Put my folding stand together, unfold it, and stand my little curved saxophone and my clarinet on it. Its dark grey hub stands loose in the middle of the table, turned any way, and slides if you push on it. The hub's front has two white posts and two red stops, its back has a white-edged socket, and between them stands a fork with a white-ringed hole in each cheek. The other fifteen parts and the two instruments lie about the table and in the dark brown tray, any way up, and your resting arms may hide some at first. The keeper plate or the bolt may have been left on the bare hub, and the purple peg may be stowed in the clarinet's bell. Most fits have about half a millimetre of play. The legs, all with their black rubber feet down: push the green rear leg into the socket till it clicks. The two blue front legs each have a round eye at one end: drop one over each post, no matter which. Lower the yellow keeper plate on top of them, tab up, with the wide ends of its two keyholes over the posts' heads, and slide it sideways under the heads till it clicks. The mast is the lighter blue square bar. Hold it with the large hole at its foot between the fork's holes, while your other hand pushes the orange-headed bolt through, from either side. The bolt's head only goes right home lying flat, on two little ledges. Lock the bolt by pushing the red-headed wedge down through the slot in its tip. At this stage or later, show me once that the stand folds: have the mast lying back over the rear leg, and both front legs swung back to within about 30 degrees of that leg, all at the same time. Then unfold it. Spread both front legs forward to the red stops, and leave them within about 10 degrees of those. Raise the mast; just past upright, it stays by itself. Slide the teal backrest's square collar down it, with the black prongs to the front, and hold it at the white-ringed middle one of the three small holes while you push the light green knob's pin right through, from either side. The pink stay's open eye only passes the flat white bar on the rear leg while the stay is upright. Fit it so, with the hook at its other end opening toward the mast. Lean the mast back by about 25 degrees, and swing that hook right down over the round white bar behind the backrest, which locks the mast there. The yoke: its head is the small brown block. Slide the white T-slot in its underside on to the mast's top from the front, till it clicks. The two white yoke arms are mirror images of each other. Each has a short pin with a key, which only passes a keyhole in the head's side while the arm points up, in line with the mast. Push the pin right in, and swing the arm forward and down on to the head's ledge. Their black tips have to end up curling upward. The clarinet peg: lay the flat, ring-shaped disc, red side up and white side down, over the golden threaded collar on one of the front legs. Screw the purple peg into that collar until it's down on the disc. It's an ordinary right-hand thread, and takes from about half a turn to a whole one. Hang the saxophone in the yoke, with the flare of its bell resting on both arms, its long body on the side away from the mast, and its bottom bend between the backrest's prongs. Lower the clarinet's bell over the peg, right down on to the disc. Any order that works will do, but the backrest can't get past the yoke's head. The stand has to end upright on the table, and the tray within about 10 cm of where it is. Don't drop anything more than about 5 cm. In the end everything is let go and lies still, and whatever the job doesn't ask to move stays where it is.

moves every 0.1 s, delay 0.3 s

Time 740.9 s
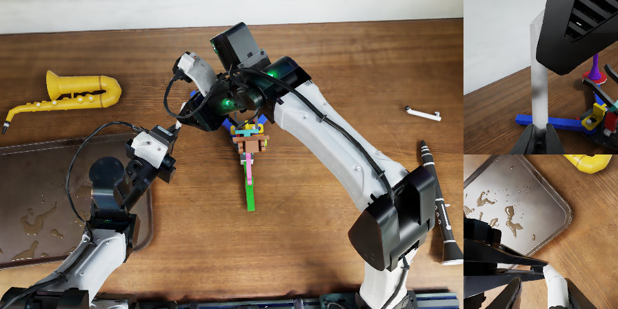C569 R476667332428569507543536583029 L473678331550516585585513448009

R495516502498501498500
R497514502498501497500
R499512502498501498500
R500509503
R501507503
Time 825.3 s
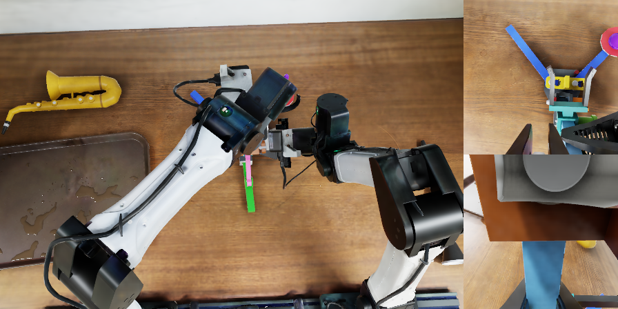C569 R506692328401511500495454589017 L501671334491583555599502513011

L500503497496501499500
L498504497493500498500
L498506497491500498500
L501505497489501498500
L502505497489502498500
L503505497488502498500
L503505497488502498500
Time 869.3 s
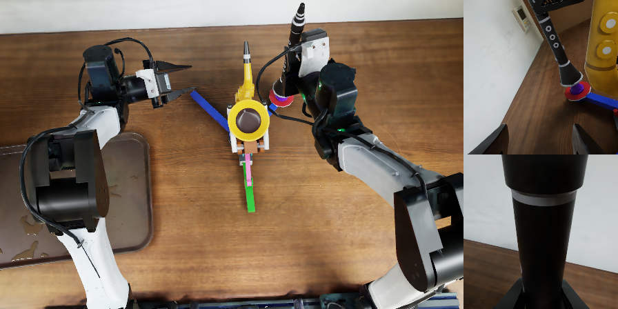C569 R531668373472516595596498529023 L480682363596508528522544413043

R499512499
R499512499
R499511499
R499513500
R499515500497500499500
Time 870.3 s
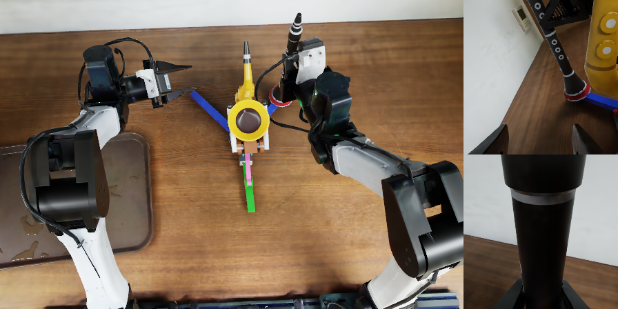C569 R531675373472516595596498528023 L480682363596508528522544413043

R500508499
R500508499
R500508499
R500507499
R499506499
R500506499
R500505499
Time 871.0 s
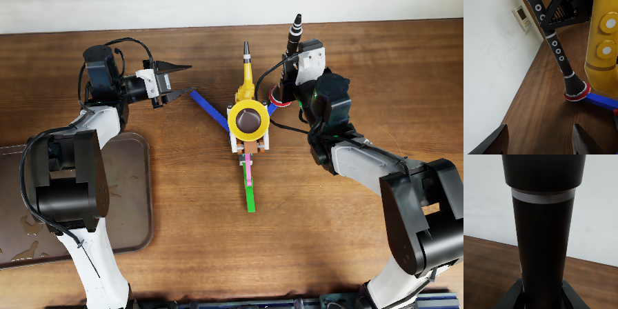C569 R531675374472515595596498528023 L480682363596508528522544413043

R500505499
R500504499
R499504499
R499504499
R499503499
R499503499
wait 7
R499501500499500499530
R499501500499500499530
R501494502502501500515
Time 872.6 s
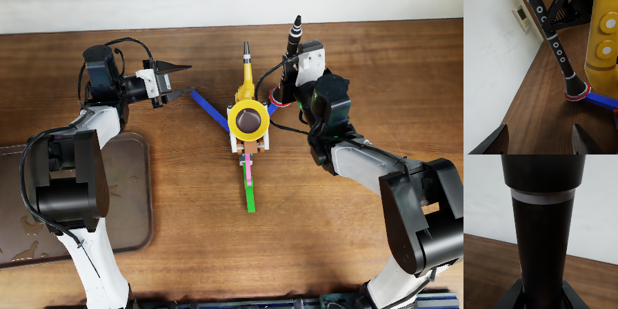C569 R531676373472516595596498528023 L480682363596508528522544413043

R502485504505502501500
R502485503504502501500
R502487503504502500500
R502488503503502500500
R501488503503502500500
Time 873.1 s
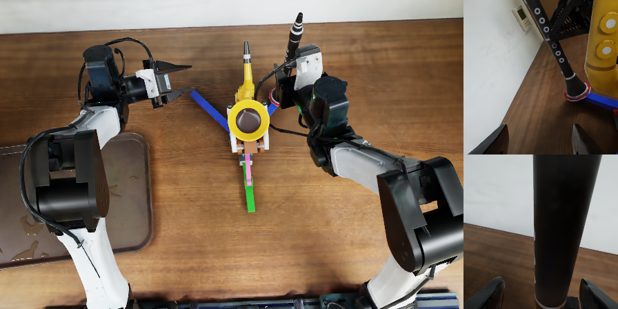C569 R530680372471520593595499530052 L480682363596508528522544413043

R502488503503502501500
R501489503503501501500
R501489502
R501490502
R501492501
R501493501
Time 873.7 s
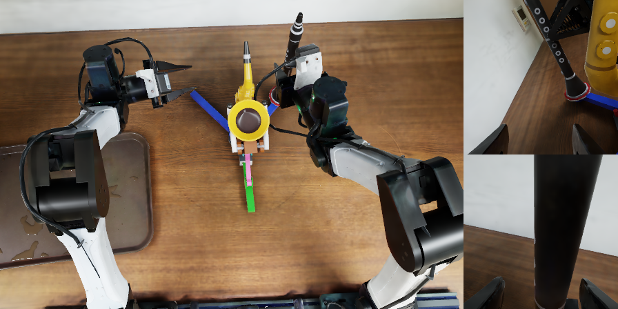C569 R530680373471519594595498530052 L480682363596508528522544413043

R501495500
R501495500
R501497500
hold
hold
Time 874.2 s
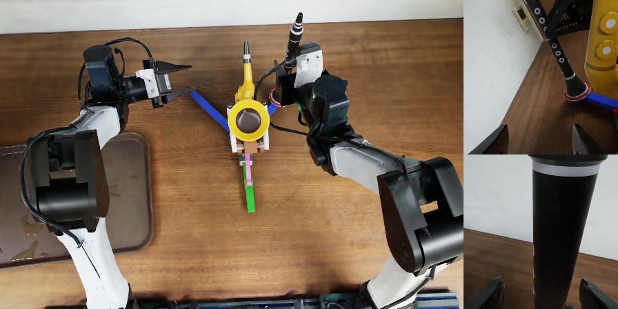C569 R530678373471518594596498529052 L480682363596508528522544413043

R502499491
R505496482
R508498474
R509507469
R514512469496500498500
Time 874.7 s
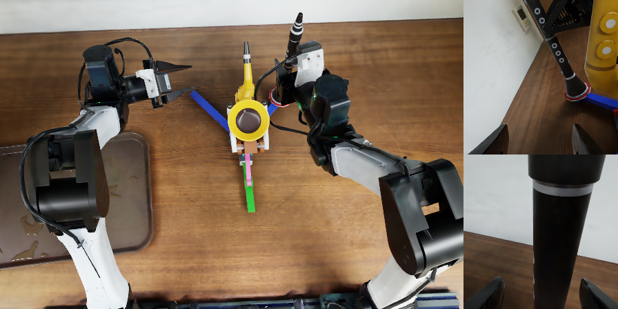C569 R530675372471516595596498529052 L480682363596508528522544413043

R519512469495501498500
R521508470496500498500
R522508473495500498500
R520512477494499498500
R513516482494498498500
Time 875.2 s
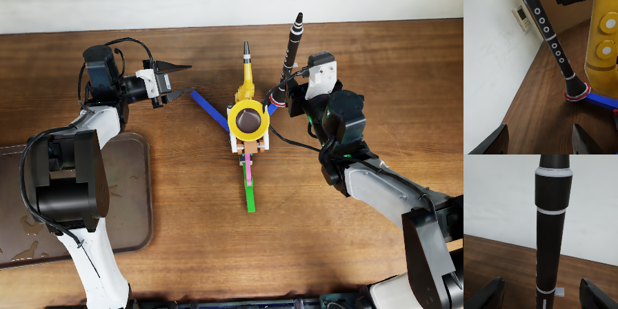C569 R534669362472512595596498529052 L480682363596508528522544413043

R510518485494498498500
R508521486493498498500
R508521486493498498500
R507520488494498498500
R507520489494498498500
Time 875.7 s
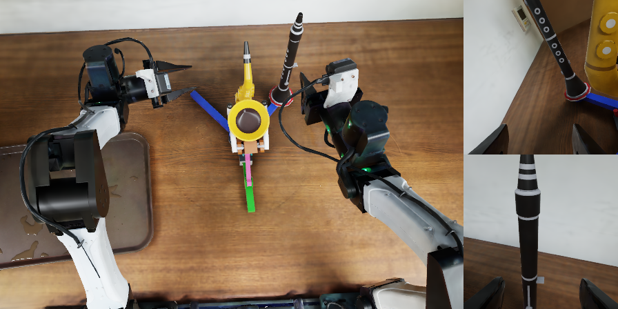C569 R541664355473511596596498527052 L480682363596508528522544413043

R507522489494498498500
R507522488493498498500
R505523490493498498500
R503522492494498498500
R502525494493499498500
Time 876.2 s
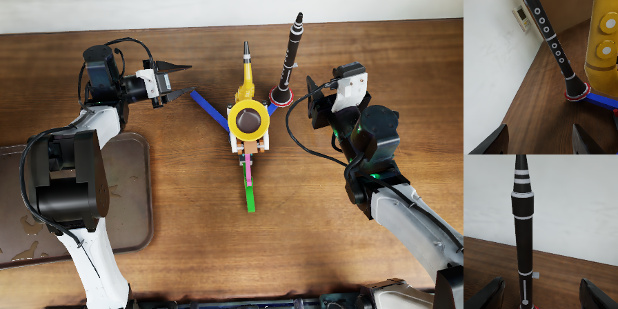C569 R544662353473511596596498527052 L480682363596508528522544413043

R501526495493499498500
R502525495493499498500
R502525495494499498500
R501520496495499499500
R500513498497499499500
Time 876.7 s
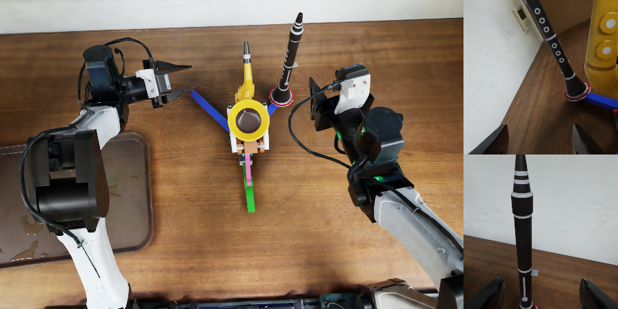C569 R544662351473512595596498528052 L480682363596508528522544413043

R500507500
R500505500
R500505500
R500504501
R500504501
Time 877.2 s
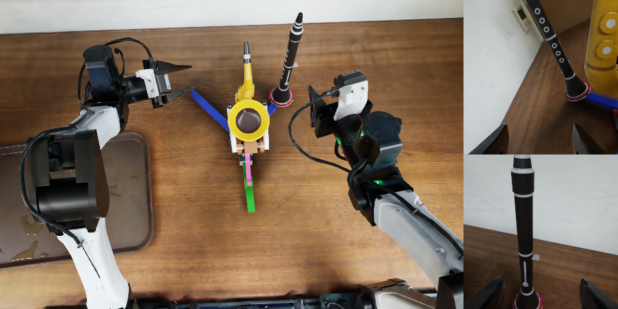C569 R545666350472515595596497529052 L480682363596508528522544413043

R500503501
hold
hold
hold
hold
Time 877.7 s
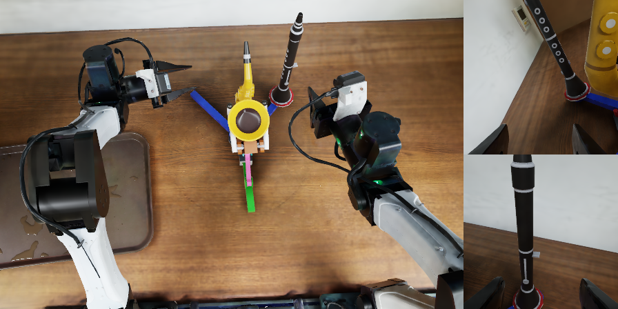C569 R545667350472516595596497529052 L480682363596508528522544413043

hold
hold
hold
hold
hold
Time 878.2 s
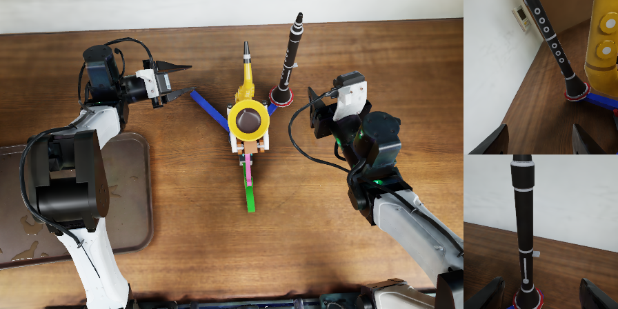C569 R545668350472517594596497529052 L480682363596508528522544413043

hold
hold
hold
hold
hold
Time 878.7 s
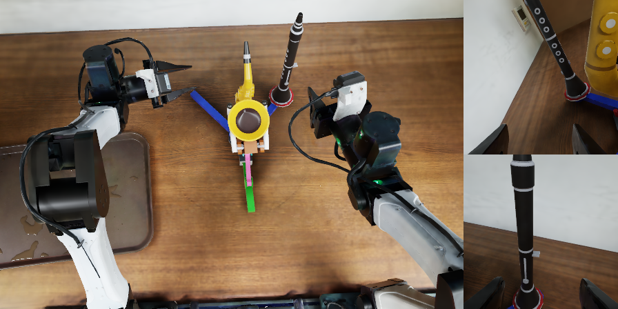C569 R545668350472517594596497529052 L480682363596508528522544413043

hold
hold
hold
